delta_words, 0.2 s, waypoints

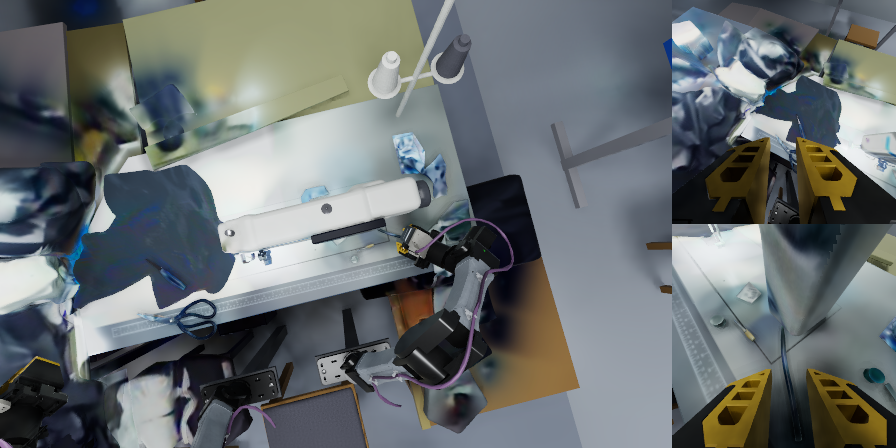R 179 904 33, -68 62 40, 44 -10 90, 30. L -484 552 -188, -45 70 55, 78 0 63, 22. Camera 952, 0 100 8, 100 0 0

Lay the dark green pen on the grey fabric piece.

R left 2 down 13 near 1 tipnear 2 ccw 3 tipright 4 L right 0 tipaway 0 open 1
